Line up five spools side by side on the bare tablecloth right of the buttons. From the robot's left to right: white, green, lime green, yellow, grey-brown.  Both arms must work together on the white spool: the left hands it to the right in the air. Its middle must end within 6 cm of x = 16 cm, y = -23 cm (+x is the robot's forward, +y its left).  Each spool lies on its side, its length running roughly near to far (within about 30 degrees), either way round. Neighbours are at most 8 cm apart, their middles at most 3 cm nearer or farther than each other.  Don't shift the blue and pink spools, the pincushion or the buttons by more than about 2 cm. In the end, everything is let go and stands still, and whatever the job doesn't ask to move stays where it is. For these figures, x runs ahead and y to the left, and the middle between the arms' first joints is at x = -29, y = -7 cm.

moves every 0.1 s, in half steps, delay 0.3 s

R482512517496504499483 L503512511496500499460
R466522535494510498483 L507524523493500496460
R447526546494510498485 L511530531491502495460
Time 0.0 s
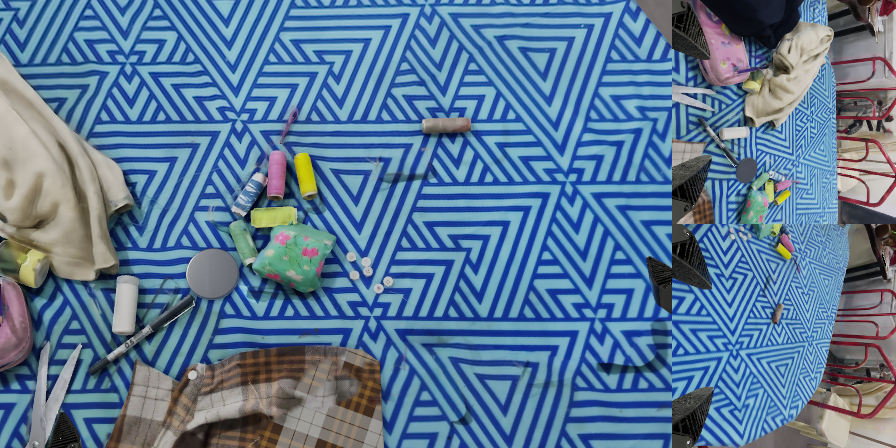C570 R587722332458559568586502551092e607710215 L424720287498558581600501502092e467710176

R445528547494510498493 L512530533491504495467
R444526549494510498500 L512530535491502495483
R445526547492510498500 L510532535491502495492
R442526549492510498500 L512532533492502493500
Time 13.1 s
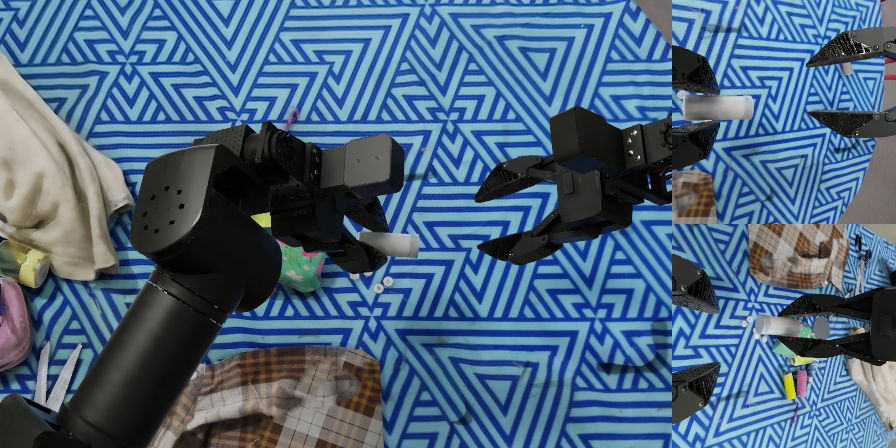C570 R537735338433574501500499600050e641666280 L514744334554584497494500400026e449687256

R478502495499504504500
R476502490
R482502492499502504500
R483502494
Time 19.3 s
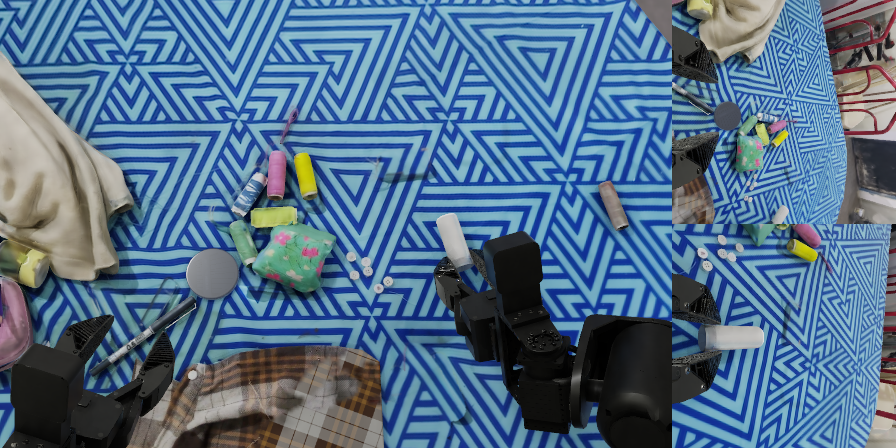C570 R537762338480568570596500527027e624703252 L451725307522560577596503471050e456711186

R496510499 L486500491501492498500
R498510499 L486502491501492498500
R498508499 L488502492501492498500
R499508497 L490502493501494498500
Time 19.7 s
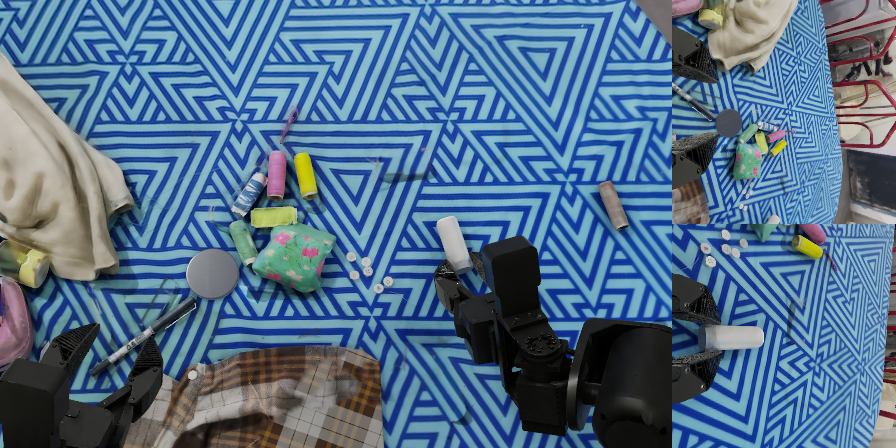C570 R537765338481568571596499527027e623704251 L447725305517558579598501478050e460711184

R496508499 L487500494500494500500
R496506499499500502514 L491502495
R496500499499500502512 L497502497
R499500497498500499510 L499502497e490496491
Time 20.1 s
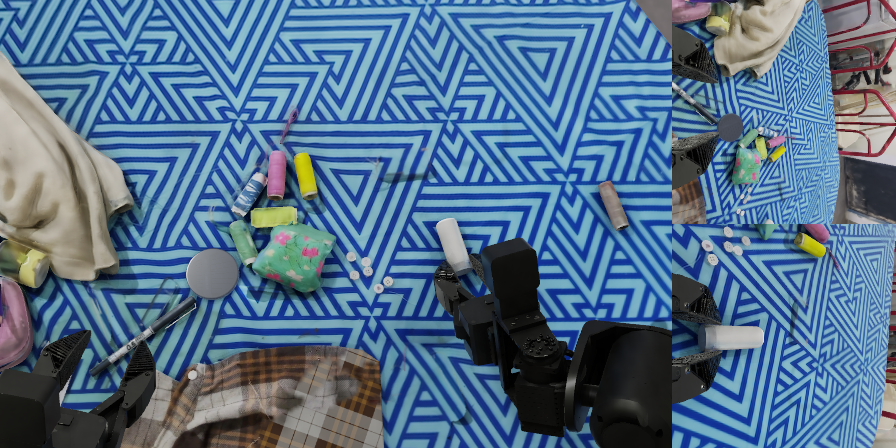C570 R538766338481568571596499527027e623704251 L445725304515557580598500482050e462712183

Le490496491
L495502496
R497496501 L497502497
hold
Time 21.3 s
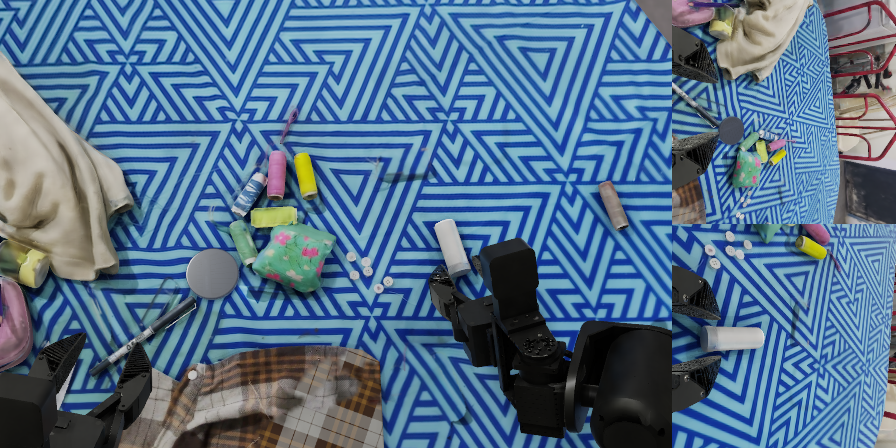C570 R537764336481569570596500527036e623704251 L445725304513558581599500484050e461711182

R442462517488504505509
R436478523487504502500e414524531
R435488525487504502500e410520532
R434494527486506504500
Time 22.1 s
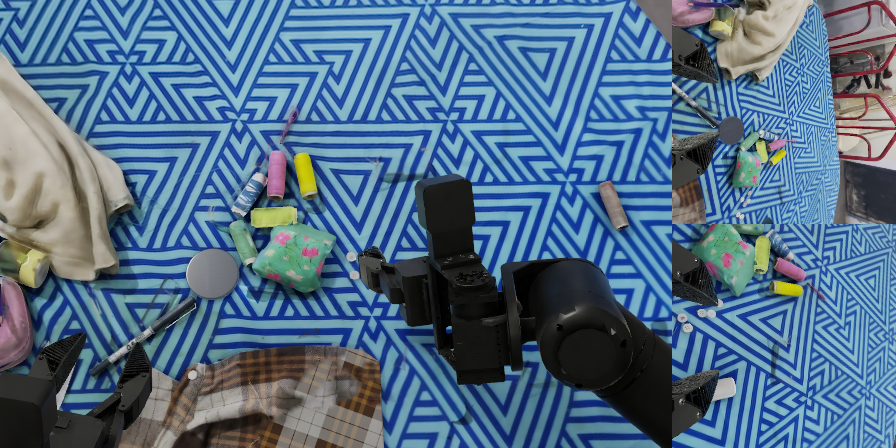C570 R520752338482579558597506522064e603709261 L445725304513558581599500484050e461711182

R435502525485504501500e440470556
R437504526485504501500e445462558
R438504528485504499500
R461502517492502499500
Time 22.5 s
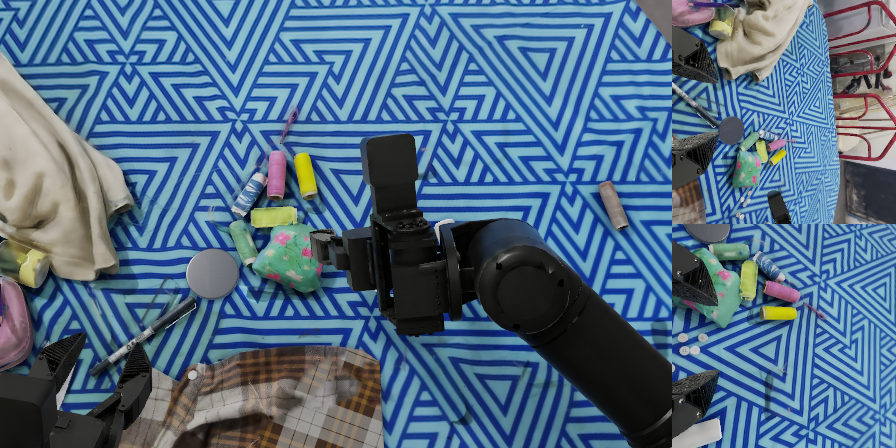C570 R505752344482586548598510518064e586706270 L445725304513558581599500484050e461711182

R466502514494502500500
R467510512490504499500e477464539
R462506513489504501500e477458545
R484504516
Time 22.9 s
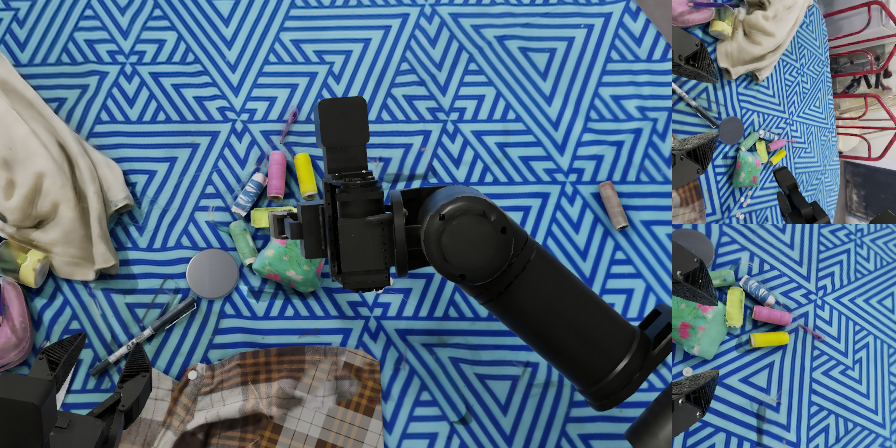C570 R495753348483589542598512515064e576699279 L445725304513558581599500484050e461711182

R490508511
R483512507496502501500
R483510507e489472526
R489508509496502499500e497470528
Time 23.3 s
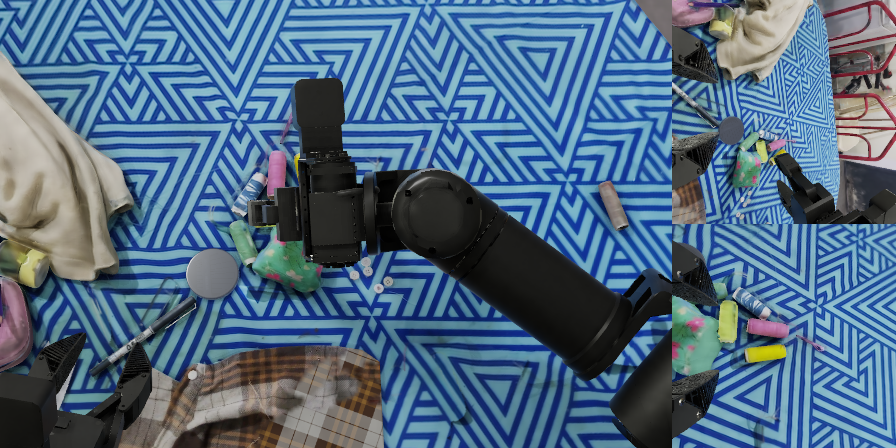C570 R489753350483591537598513512064e572693285 L445725304513558581599500484050e461711182

R497508510
R497508510496502499500
R492508504
R492508504
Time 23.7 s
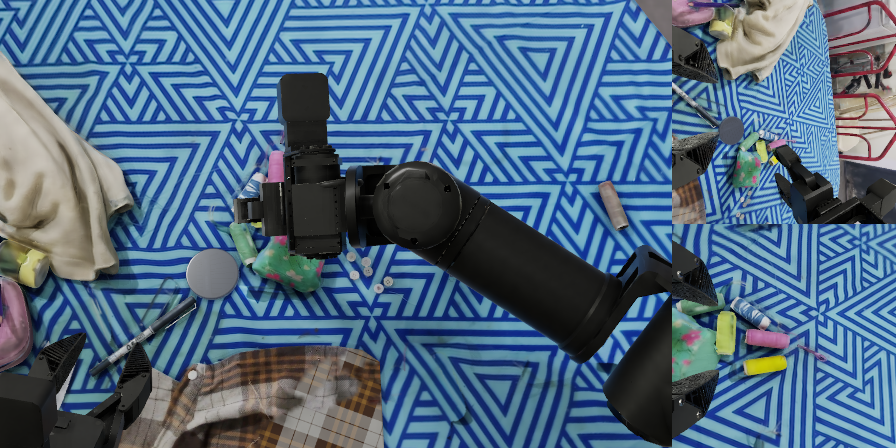C570 R485755350483592535598514511064e570690288 L445725304513558581599500484050e461711182

R492506504e496478518
R497504503e501480517
R508504509
R507506504
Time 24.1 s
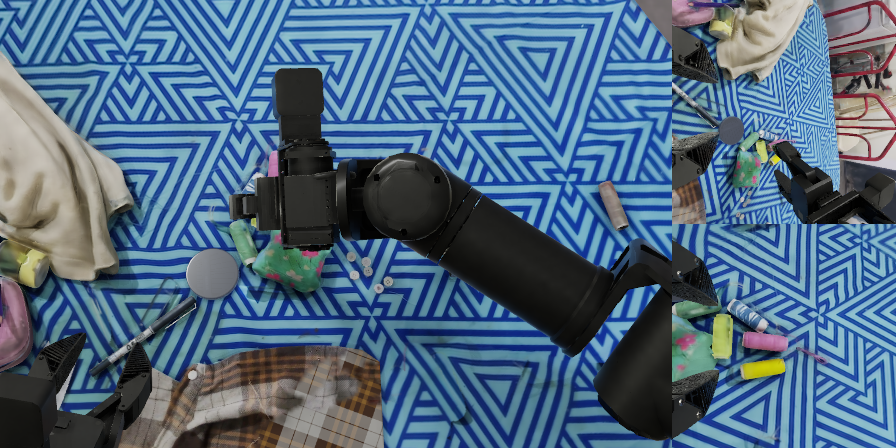C570 R483756351482593533598515510064e567687289 L445725304513558581599500484050e461711182

R506504502
R505502504
R505502504
R502502501
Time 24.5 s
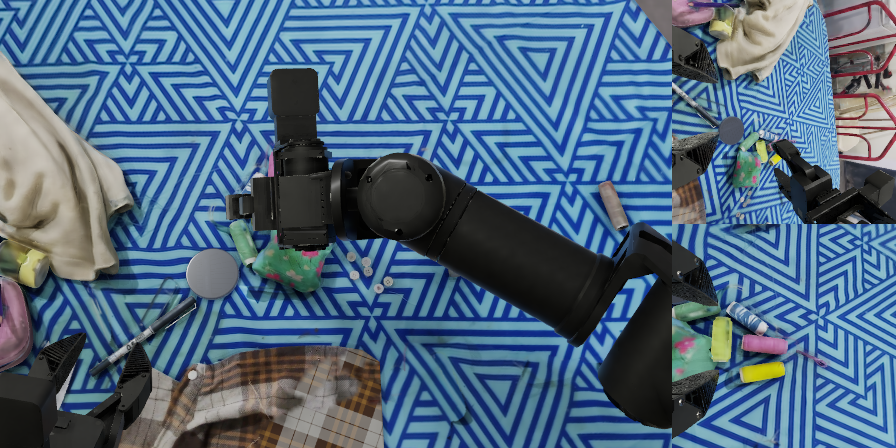C570 R483756351483593533598514511064e567685291 L445725304513558581599500484050e461711182

hold
R499526504498506499500
R496550505498510499500
R495554503499506497500
R496546501
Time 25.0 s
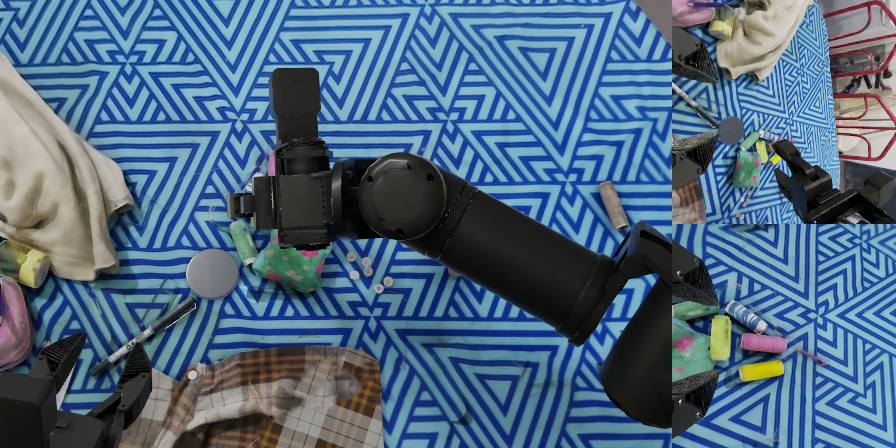C570 R483757352483593533599514510064e567685291 L445725304513558581599500484050e461711182

R496528505
R498518506
R499508504503500499493
R502502501501500498493
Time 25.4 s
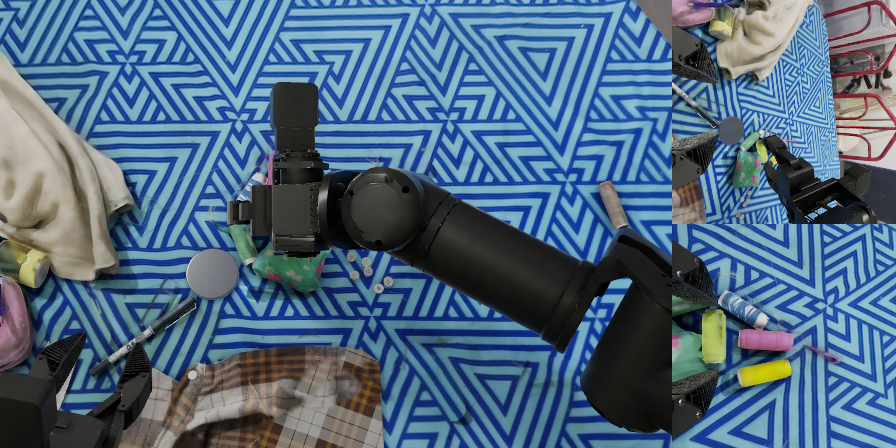C570 R482766353485593533599514506064e563684290 L445725304513558581599500484050e461711182

R498498499500500500481
R498498499500498500483
R498490499500498500487
R498482499500500500488
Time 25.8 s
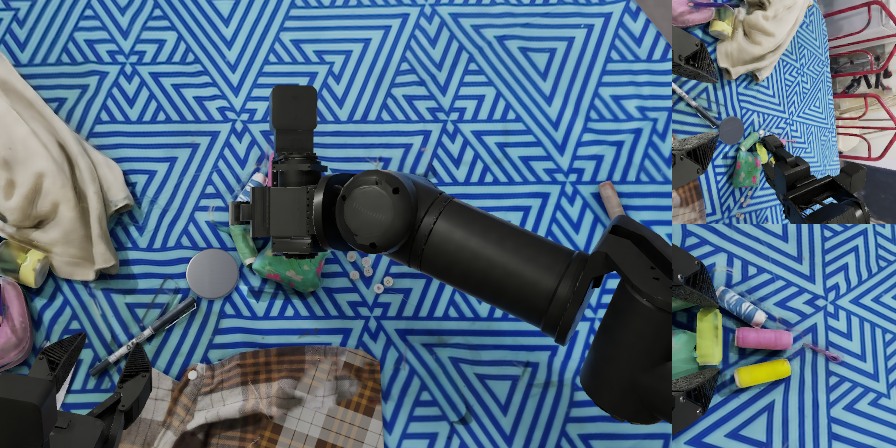C570 R482768353485593533599514505061e562682291 L445725304513558581599500484050e461711182

R498460499499500502488
R496442501e525484521
R495436503e522480522
R499440504
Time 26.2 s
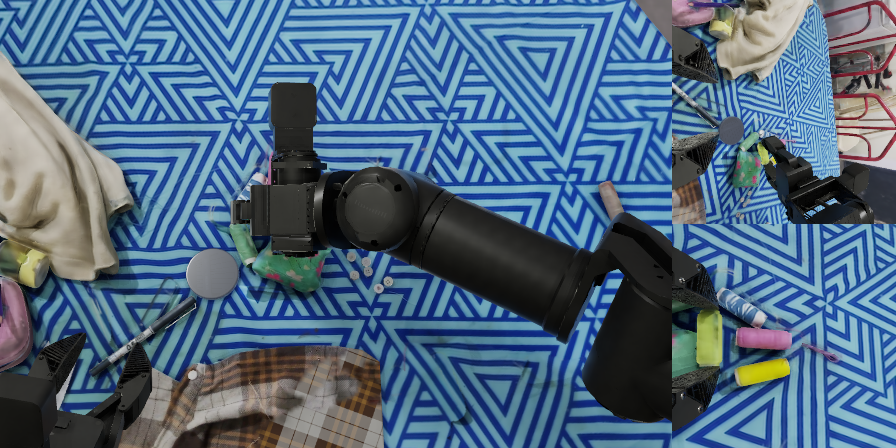C570 R482766353486593533599513505057e563682292 L445725304513558581599500484050e461711182

R497466501
R497486501
hold
hold
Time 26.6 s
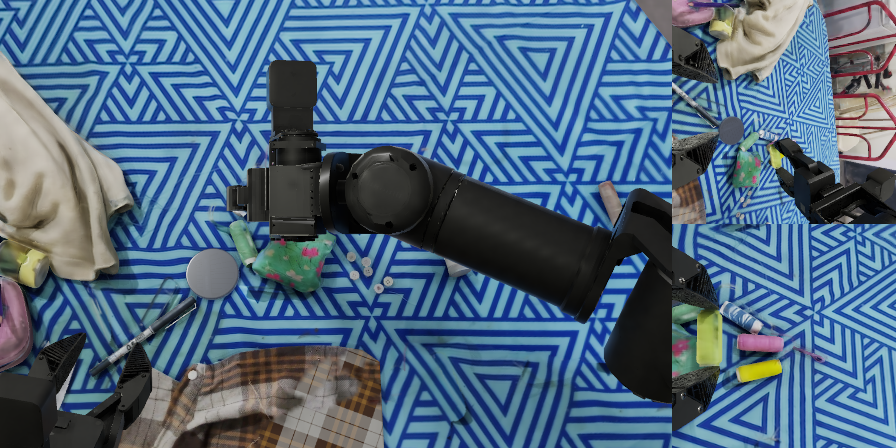C570 R482755353485593533599514505057e567679295 L445725304513558581599500484050e461711182

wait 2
R524500497500484500490
R550498495500468500490
R570498504503462499490
R567496501503460499490
R567496501502460501490
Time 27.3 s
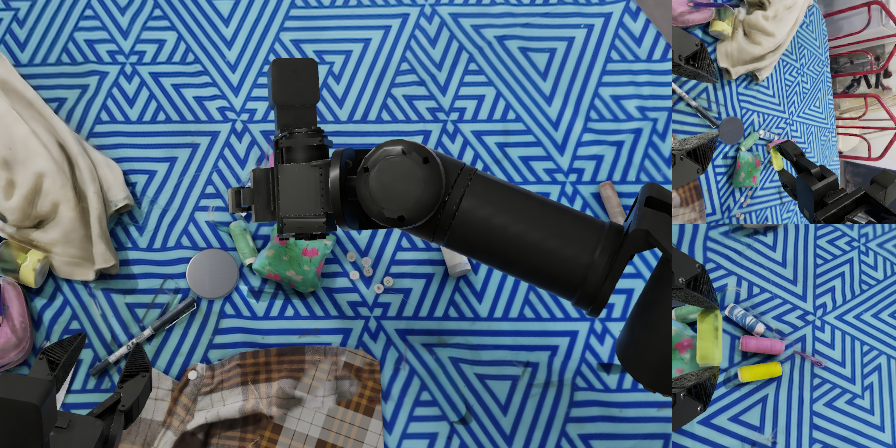C570 R485754352482593531598514514057e571679297 L445725304513558581599500484050e461711182

R568496503502460501490
R570494504503462499490
R569494501501462498490
R569494501501460498490
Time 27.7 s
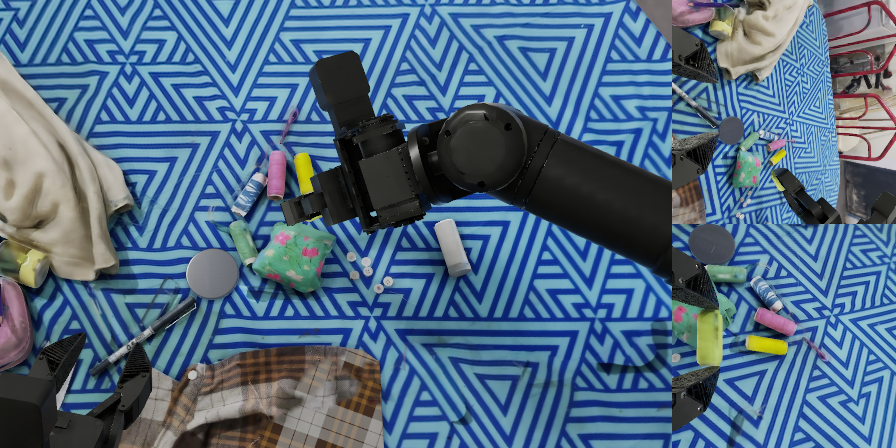C570 R498754351473593525590515541057e586675301 L445725304513558581599500484050e461711182

R571496502503460499490
R569496501503460499490
R570496499503460499490
R570496499503460499490e545476498
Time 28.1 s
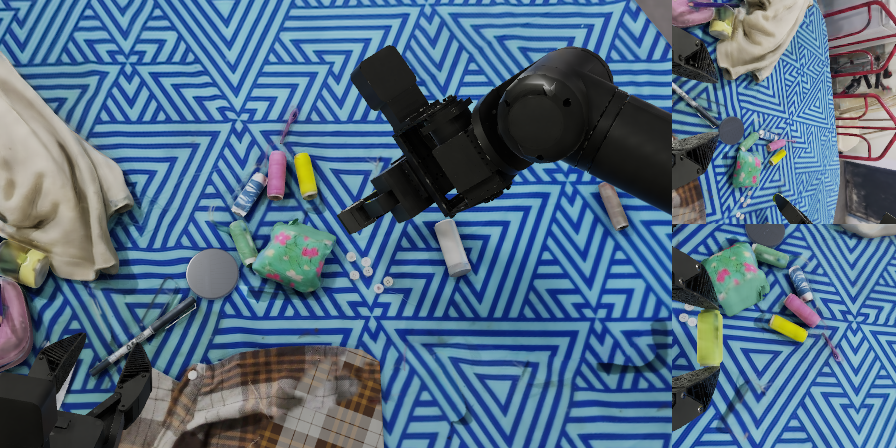C570 R510754351468593517576515563057e596669303 L445725304513558581599500484050e461711182

R572498498501460498490e546476496
R568498497501460498490
R568498499503460499490
R570500497501460498490
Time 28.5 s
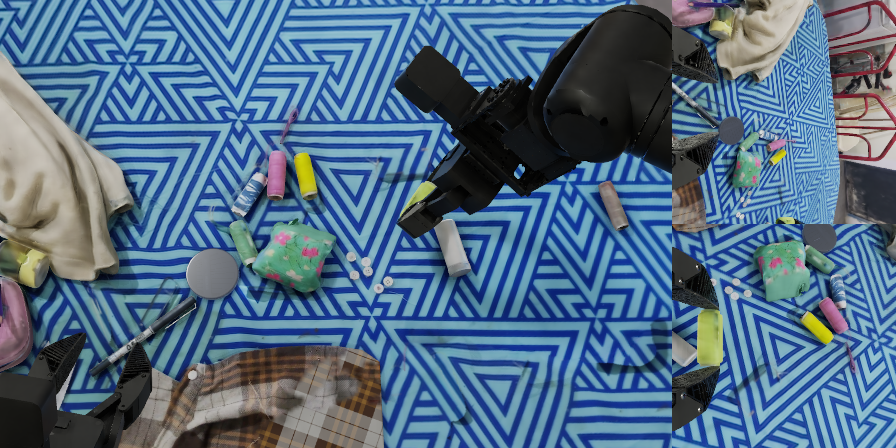C570 R525753350463593506552515584057e606662303 L445725304513558581599500484050e461711182

R573504496501460498490
R573508496501460498490
R573512494501460498490
R571518496501460498490
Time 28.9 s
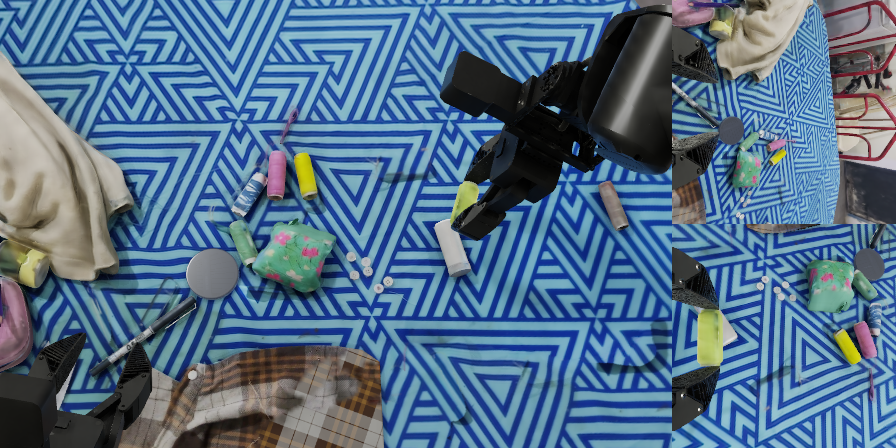C570 R538752350463593495525515596057e615657302 L445725304513558581599500484050e461711182

R572522498501462498490
R546518500501478498490e514512490
R535524503501482498490e502520494
R524530497500476500490
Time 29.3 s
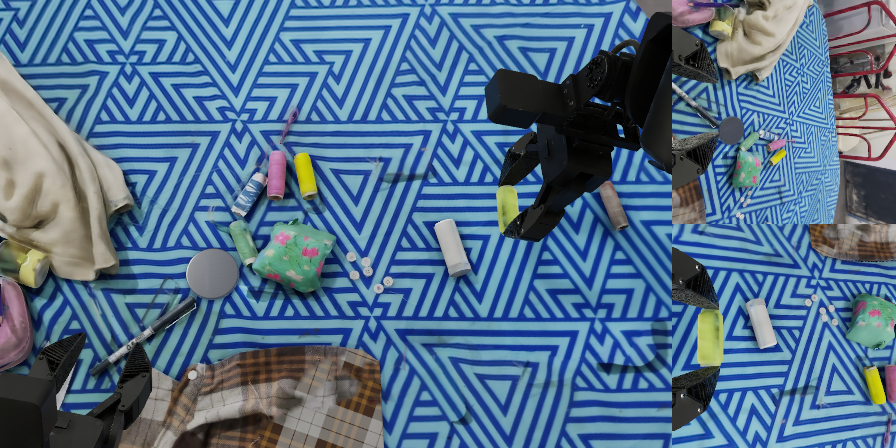C570 R551754348465593485495514599057e620654300 L445725304513558581599500484050e461711182

R530536497499478497490
R520524496499488497490
R509522499501494498490
R503522499
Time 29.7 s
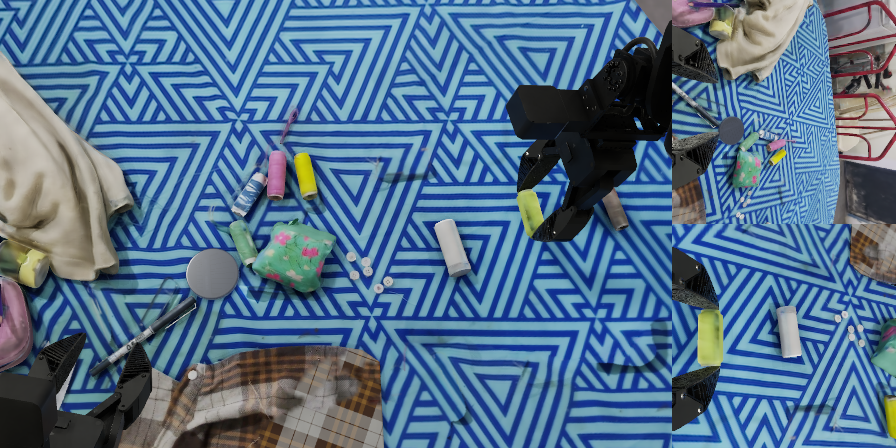C570 R558759348469593480479514597057e621657299 L445725304513558581599500484050e461711182

R503524499
R504520499
R503516499500498500490
R503516499
